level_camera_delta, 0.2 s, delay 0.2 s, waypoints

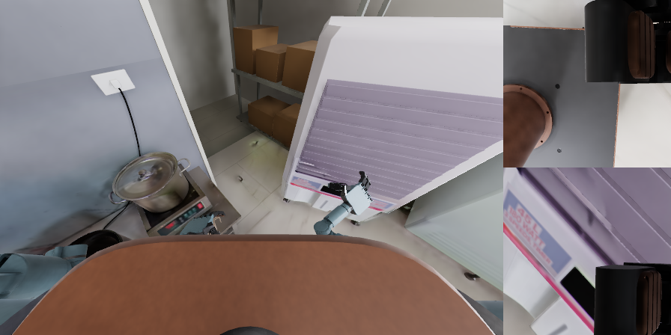R 457 620 398, -20 71 68, -97 -7 -22, 145, tips -79 -43 124, -125 -204 92, -101 -217 86, -14 -81 62, 5 -92 53. L -167 701 179, 37 79 -48, -25 58 77, 146, tips -81 47 121, -118 210 87, -92 223 82, -12 82 61, 8 92 53. Base. Camera 930, -1 77 64, 100 1 0

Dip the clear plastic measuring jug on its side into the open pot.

R501500500500500499501i500500500m500500500 L450487532538533549501t500500500i500500500m500500500r500500500l500500500 B500500500
